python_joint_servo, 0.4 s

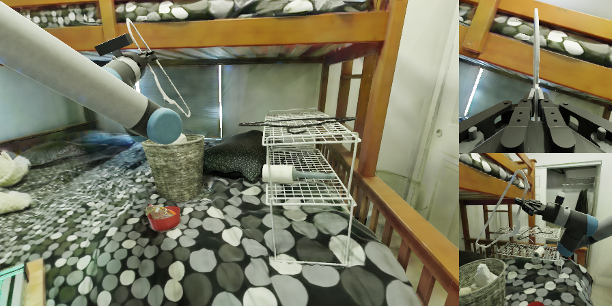R joints -175 -78 115 -242 -46 1, 491 348 585, 59 74 32, 68 -67 29, 4. Camera 218 -463 514, 57 76 -30, 80 -60 0
arm.servo_j([-3.058, -1.369, 2.001, -4.224, -0.809, 0.011])
arm.gripper.move(0.004)

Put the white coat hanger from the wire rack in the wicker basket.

arm.servo_j([-2.895, -1.435, 2.035, -4.102, -0.877, 0.196])
arm.gripper.move(0.000)
